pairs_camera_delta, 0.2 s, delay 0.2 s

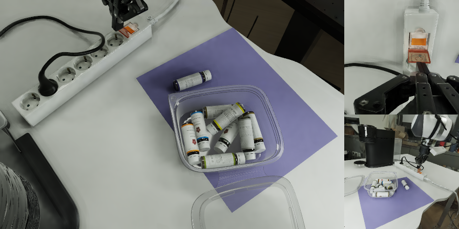R -108 -182 626, -18 53 83, 70 66 -27, 1. Camera 555, 0 -46 -89

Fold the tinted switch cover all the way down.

position x=+20 y=-12 z=+27 rotation rx=-0.3 ry=+0.2 rz=-0.3 grip=-1
